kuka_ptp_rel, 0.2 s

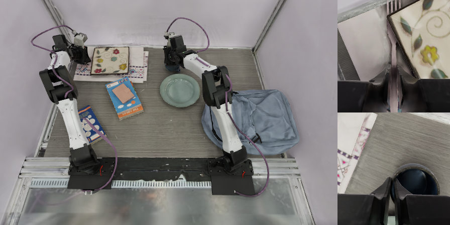R joints 25 142 119 -14 -4 8, 584 -18 58, 69 39 -61, 38 -91 -15, 8. L joints 20 153 132 -25 32 29, 629 449 19, 73 -30 -61, -38 -92 0, 10. Camera -184 -14 863, 47 -2 -88, 0 -100 2

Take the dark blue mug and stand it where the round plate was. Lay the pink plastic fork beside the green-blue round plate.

R: PTP_REL {A1 -0.02, A2 -0.69, A3 1.96, A4 -2.43, A5 -0.32, A6 -0.25}
R: GRIP(0.0)
L: PTP_REL {A1 -0.07, A2 -0.27, A3 -0.42, A4 0.41, A5 -0.23, A6 -0.41}
L: GRIP(0.0)
